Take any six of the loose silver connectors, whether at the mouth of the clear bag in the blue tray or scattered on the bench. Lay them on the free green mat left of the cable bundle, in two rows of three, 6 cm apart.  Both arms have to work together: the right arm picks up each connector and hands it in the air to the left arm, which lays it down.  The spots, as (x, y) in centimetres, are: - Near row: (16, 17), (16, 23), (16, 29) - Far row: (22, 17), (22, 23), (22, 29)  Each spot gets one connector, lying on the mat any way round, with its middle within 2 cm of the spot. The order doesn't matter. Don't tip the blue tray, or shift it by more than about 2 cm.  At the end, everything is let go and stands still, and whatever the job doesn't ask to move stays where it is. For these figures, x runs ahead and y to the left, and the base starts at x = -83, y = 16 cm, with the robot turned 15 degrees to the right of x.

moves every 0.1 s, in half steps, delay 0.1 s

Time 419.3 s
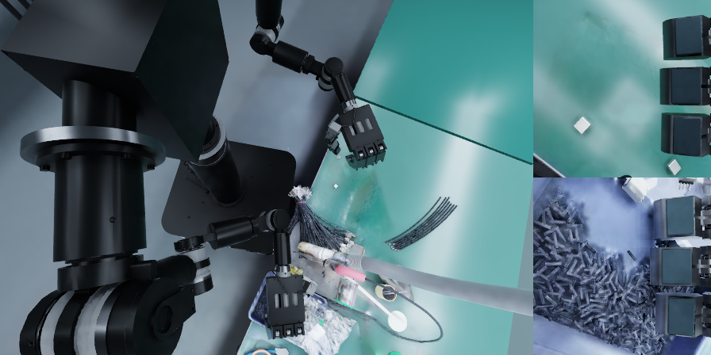C571 R517728217491599507559500581027e449668258 L569705338502599512582505444031e497671434 E500550

R502500500509500492500
R502502498515500484500
R498508498509500492494
R498510498502500500494
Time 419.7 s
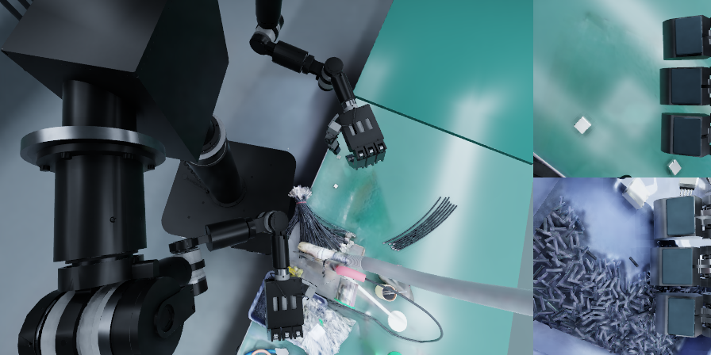C571 R517729217498599513559491581023e446668257 L569705338502599512582505444031e497671434 E500550

R500508500
R500506500
R500504500
hold
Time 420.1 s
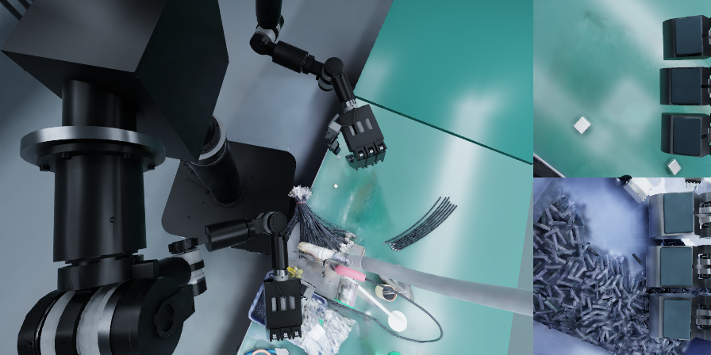C571 R517730217498599513559491581020e446668257 L569705338502599512582505444031e497671434 E500550

R500504500500500500493
R500506500500500500493
hold
hold
